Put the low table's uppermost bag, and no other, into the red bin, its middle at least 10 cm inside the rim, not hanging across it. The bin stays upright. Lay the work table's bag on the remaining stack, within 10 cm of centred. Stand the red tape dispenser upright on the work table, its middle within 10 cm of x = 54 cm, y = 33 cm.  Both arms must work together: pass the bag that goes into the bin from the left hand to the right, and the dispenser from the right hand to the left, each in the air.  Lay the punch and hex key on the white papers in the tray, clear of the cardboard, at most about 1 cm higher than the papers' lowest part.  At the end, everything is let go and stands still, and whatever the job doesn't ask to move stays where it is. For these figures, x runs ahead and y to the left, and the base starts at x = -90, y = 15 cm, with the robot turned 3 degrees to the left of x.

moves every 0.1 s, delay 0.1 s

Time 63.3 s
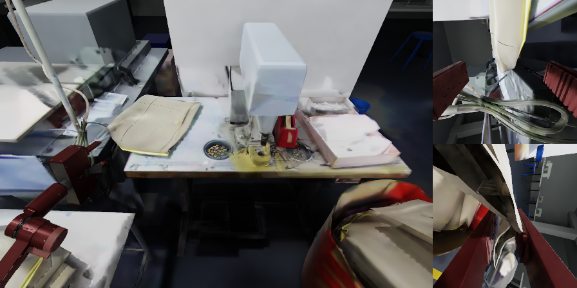C542 R689631296522542588510409541018e666565143 L398627378512521597497598479077e376634216 E497544

E366526
E436502
E485501
hold
hold
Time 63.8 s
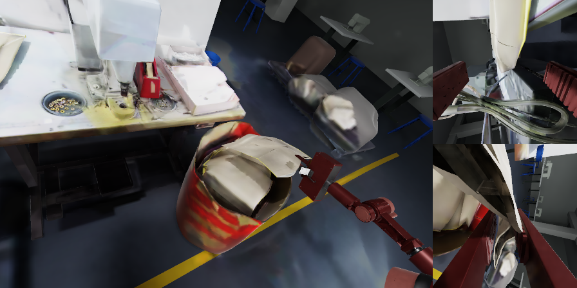C545 R641633377478542588490409541018e692567231 L345629313465521591507598480077e402636160 E465555

R500505500499500499490
R500511500498500499490
R500523500496500499490
R499534500494500499490
R499544501493500498490
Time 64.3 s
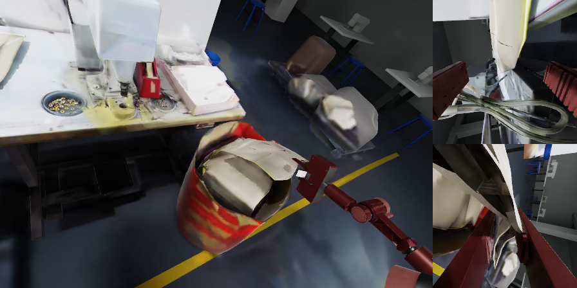C545 R642640376479547586488412545018e691569234 L345629313465521591507598480077e402636160 E465555

R499551501492500498490
R499553501491500498490
R499552502491500498490
R498551503492500498490
R498551502492499498490
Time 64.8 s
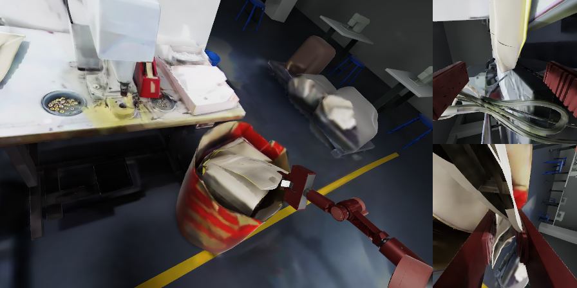C545 R642668376481561577485421559018e690578244 L345629313465521591507598480077e402636160 E465555

R499546502494499498490e495514525
R500541503495500498490
R499536502497500499490
R498531502498500500490
R499528501
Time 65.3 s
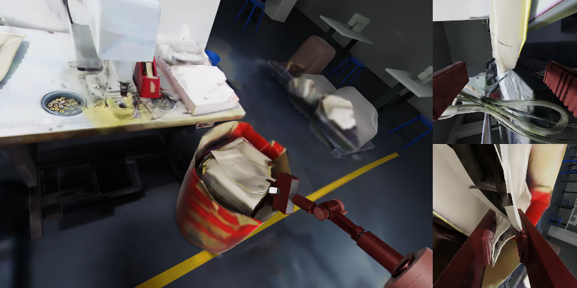C545 R642690377483568571483427566018e687586254 L345629313465521591507598480077e402636160 E465555

R499526501
R500520500
R500515498
R500506499500500499540
R500503499500500499540
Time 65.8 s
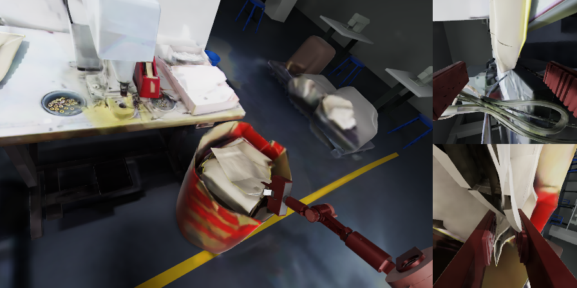C545 R641698379482567572484426565025e685592257 L345629313465521591507598480077e402636160 E465555

R501503498499500500529e501498502
R501502498e502496503
R501501499
R501502498
R501502498
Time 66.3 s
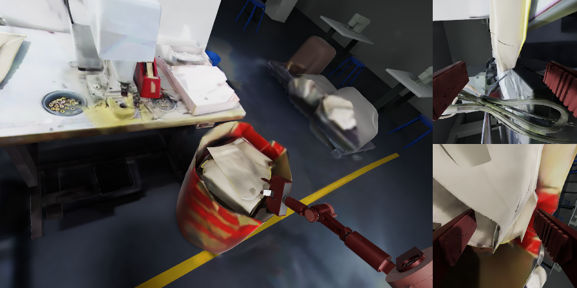C545 R641699379482567572483426565060e685592257 L345629313465521591507598480077e402636160 E465555

R501502498
R501502498
R501501499
R501501498
R501502498
R501502498
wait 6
R501501499
hold
R502497495
R504493490
R506484481
R508477473
R507472470
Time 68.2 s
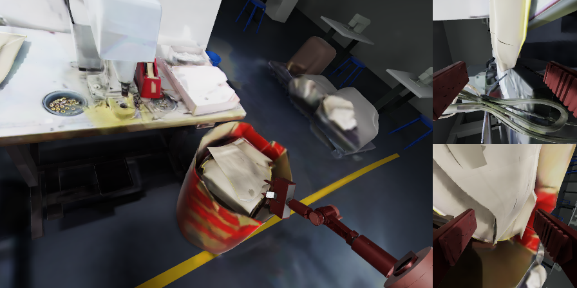C546 R645694370484568572485427566060e687587249 L347629315467521592507598480077e400636161 E465555

R505468471498501500500
R497462480495502502500
R491459487493502503500e512458501
R483453496491503504500e511455515
R478451501489503505500
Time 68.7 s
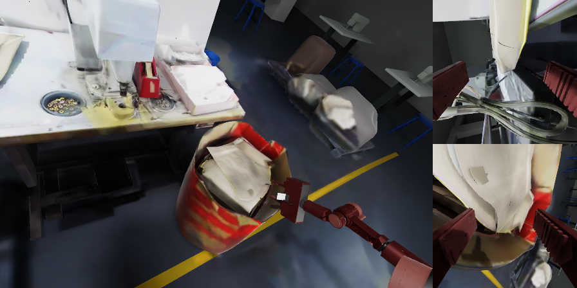C545 R640675362482573566489432572060e692571245 L346629313465521591507598480077e402636160 E465555

R475449504489503505500
R475450504488504505500e501476516
R474450503488504506500
R474449504489504506500
R472452505491505506500
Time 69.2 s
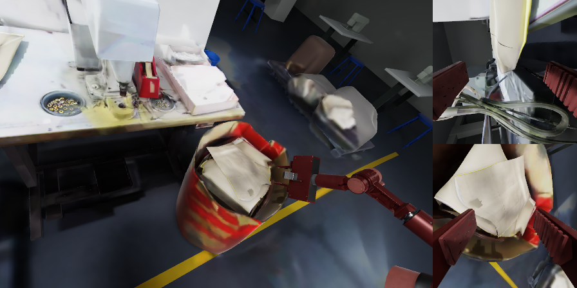C545 R627649364478583550501449586060e694557255 L345629313465521591507598480077e402636160 E465555

R469454507492505506500
R466456509494505505500
R464458510496506505500
R461462511497507505500
R459464512498508505500
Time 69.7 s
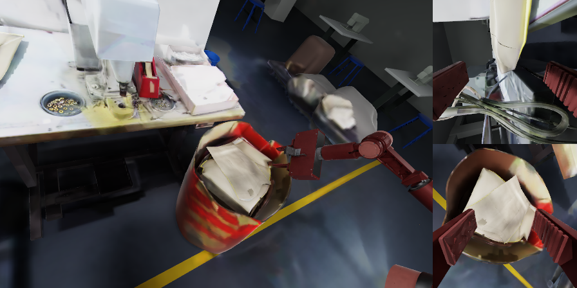C545 R611627367474587542517461591060e692551269 L345629313465521591507598480077e402636160 E465555

R456466514500508504500
R455468515501509504500
R452472515503509504500
R450475515504510504500
R448480515504510505500
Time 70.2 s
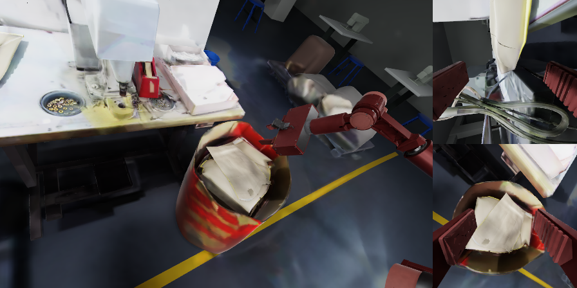C545 R588610375475584548538463585060e683536290 L345629313465521591507598480077e402636160 E465555

R448483515504509506500
R447487514505509507500e461465538
R447490513505509508500e457468537
R446495511505509509507
R445496512505510511507
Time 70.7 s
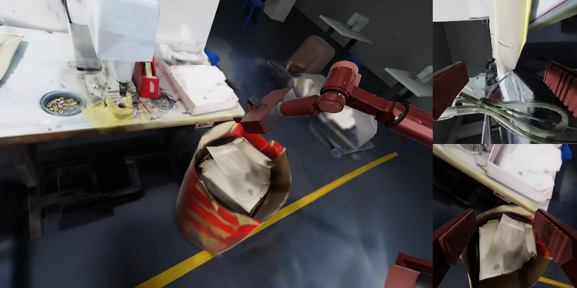C545 R561603383474576560560464572062e664521310 L345629313465521591507598480077e402636160 E465555

R445504510505509511507
R444506510505508512505
R443510509505508513508
R443512509506509514506
R443514507506508514507
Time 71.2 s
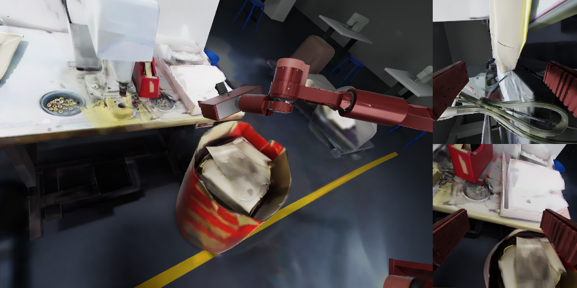C545 R532605390470563572580475555076e639521328 L345629313465521591507598480077e402636160 E465555

R443514507506508514506
R444513507505509514508
R445512506505508514506
R455511505505507512506
R463510504504505509500
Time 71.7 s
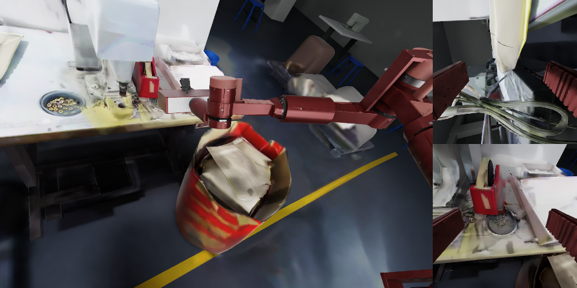C545 R505611395469546583592493539089e612536339 L345629313465521591507598480077e402636159 E465555

R475506502502503506500
R484503500501502504500
R493501500
R498501500
hold
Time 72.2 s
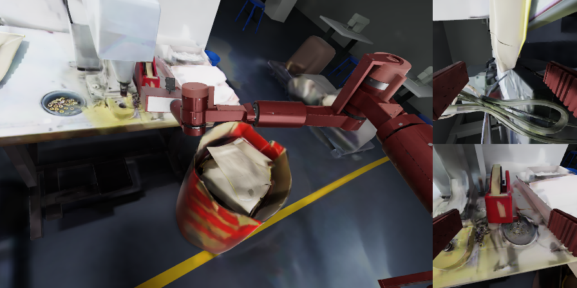C545 R495613396469541586594500534092e601543340 L345629313465521591507598480077e402636160 E467555

hold
hold
E760500
E760500
E719500
E648500
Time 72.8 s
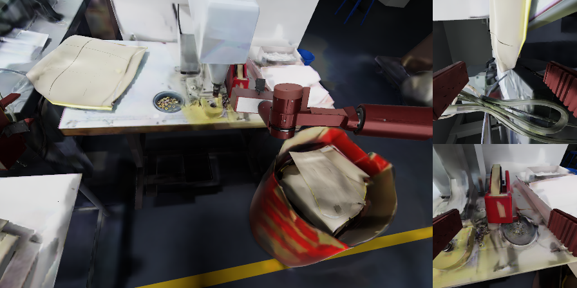C554 R545611388497541591600500503092e628541302 L376627355495521598501598479077e383634192 E490555

E577500
E521500
hold
hold
L502502505
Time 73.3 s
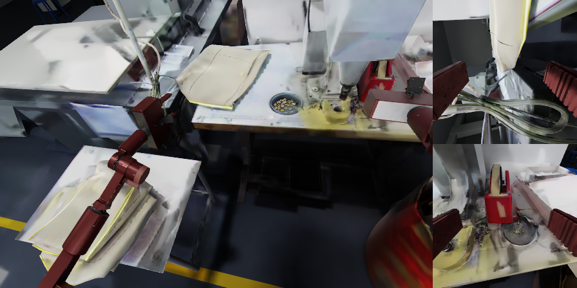C553 R602615361533541585593500464092e645545249 L434630396534521592492598480077e377638244 E517555

L503504510
L506509520
L510513528
L512513533
L512513534
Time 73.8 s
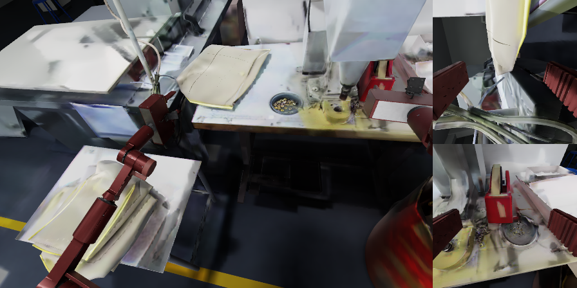C553 R602615361533541585593500464092e645545249 L437635406533521592493598480077e381637250 E517555

L511510531500499500500
L511508528
L510505524
L508503522
L508503521
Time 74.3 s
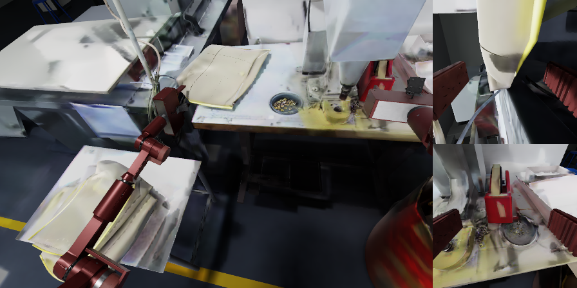C553 R602615361533541585593500464092e645545249 L443641420533522592493598480077e391634262 E517555

L507503520
L506501516
L504501512
L502500506
hold
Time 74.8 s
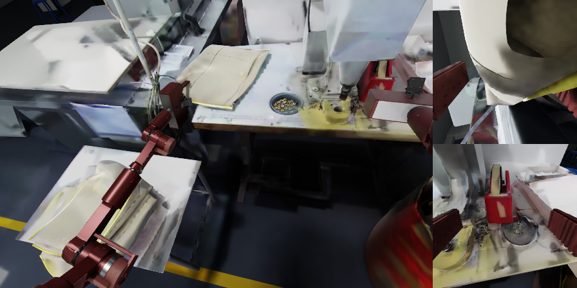C553 R602615361533541585593500464092e645545249 L445642428533522592493598480077e395631269 E517555

hold
hold
L500499500500500500460
L500499500500500500460
L500500500500500500460
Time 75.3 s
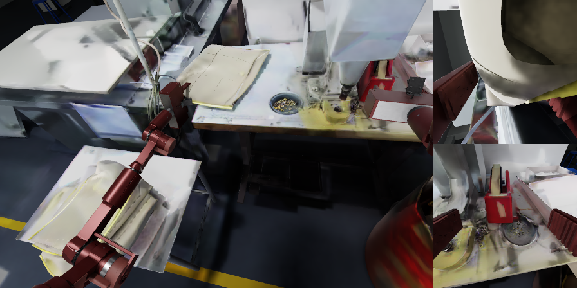C553 R602615361533541585593500464092e645545249 L445642428533521592493598480049e396631270 E517555

L500500500500500500460
L500500500500500500465
L500501500500500500465
L500500500500500500465
L499494498501500500490
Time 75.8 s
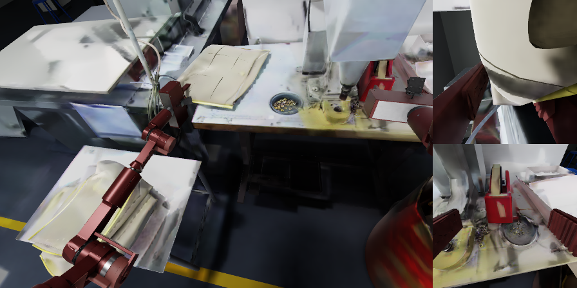C553 R602615361533541585593500464092e645545249 L446641429533520592493598481035e395631269 E517555

L499488495503501500490
L499478488505502498490
L498470482507502497490
L497470468508503498490
L497473456507505498490
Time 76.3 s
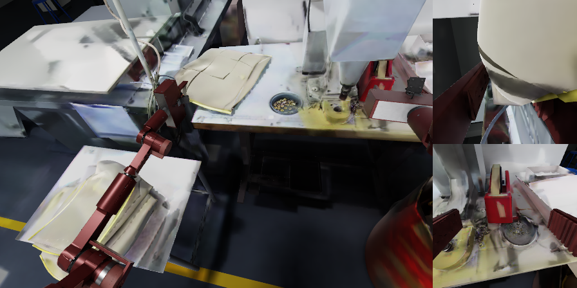C553 R602615361533541585593500464092e645545249 L446632422536513592495599488034e391633264 E517555

L493478450506506498490
L490480448505506498490
L482485449504507499490
L475489450503507499490
L468493451502508499490
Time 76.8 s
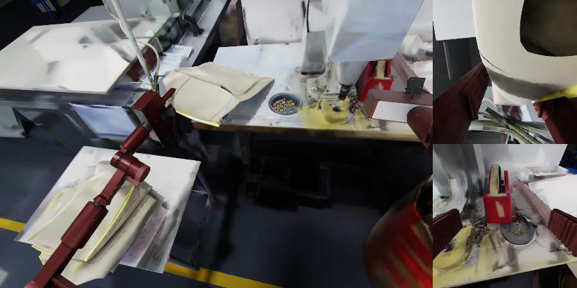C553 R602615361533541585593500464092e645545249 L440620396546502589497600499034e369634245 E517555

L464495453501509500490e428468467
L462496453501509500490
L462495453501509501490
L462496453500508500490
L462496453501508500490
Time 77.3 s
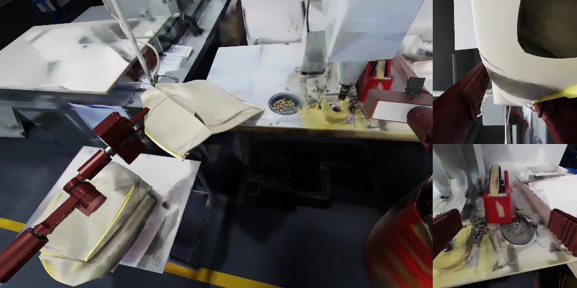C553 R602615361533541585593500464092e645545249 L421617372560500580498600502034e337617228 E517555

L462497454500508500490
L461497455500507500490
L460498457499505500490
L459501458498504501490
L457502461498502501490
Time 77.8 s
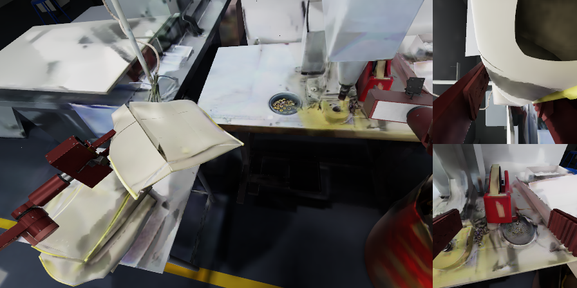C553 R602615361533541585593500464092e645545249 L400615349569499573498600503034e318593209 E517555

L456504462497500501490e492464464
L454505464496498502490e496467463
L452506465496497502490
L451507467496495502490
L449508469495494502490
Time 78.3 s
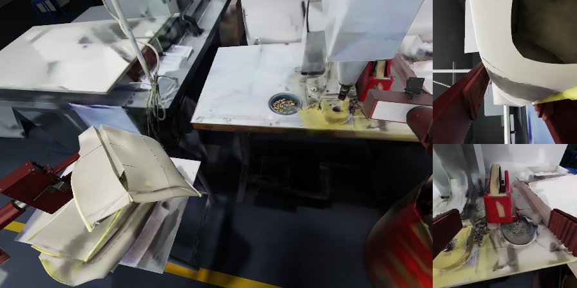C553 R602615361533541585593500464092e645545249 L376616330567505574495600498034e314573192 E517555

L448509471494492502490
L447510472494491503490
L447510472494491503490
L448510473494491503490
L452514474493491503490e511486477
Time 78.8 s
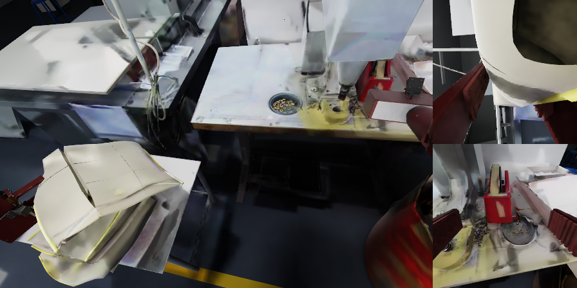C553 R602615361533541585593500464092e645545249 L348620316555516582490599487034e317560177 E517555

L457517475493491503490e511489480
L463521477492492504490
L468524478491492504490
L475529479490492504490
L479533480490493504490
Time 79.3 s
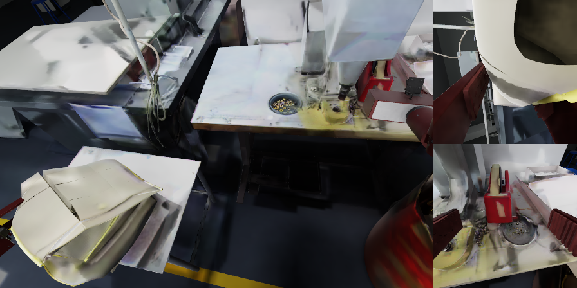C553 R602615361533541585593500464092e645545249 L328632304540532586486595471034e321553169 E517555

L482534481489494503490
L483534482489494504490
L485533484490494504490e502501497
L487530487491495503490e502504498
L490526490493496502490
